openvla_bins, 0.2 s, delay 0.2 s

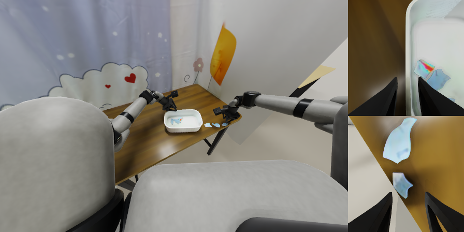R 358 27 671, 2 68 73, -7 -73 68, 41. L 8 -52 700, 72 45 53, 4 73 -68, 27. Base. Camera 549, -1 -69 -72

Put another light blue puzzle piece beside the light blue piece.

136 95 105 133 111 141 118 125 116 113 128 129 130 81 128 128 128
